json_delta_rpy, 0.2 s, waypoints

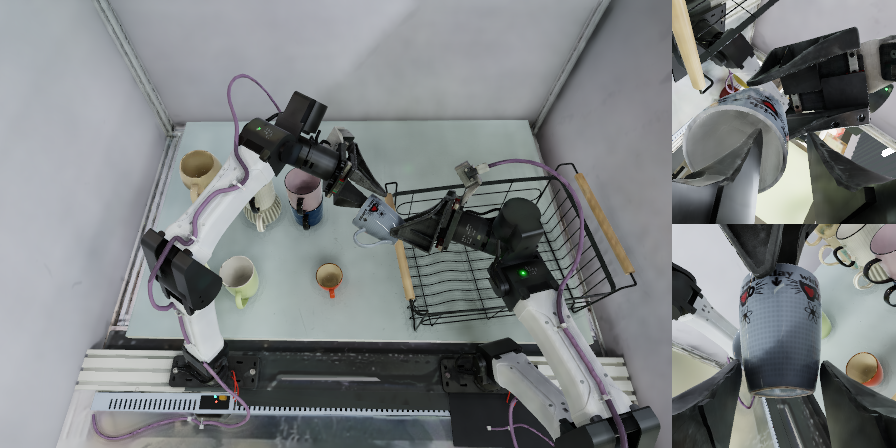R 204 -95 316, 40 92 -1, 66 -29 -69, 55. L 250 -46 343, -13 -87 -47, 30 -49 82, 31. Camera -174 -3 966, 51 4 -86, 2 -100 -3

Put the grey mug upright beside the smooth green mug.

{"right": {"position": {"x": -0.1, "y": 0.0, "z": 0.1}, "grip": 0.45}, "left": {"rotation": {"roll": -0.1, "pitch": 0.0, "yaw": 0.0}, "grip": 0.00}}
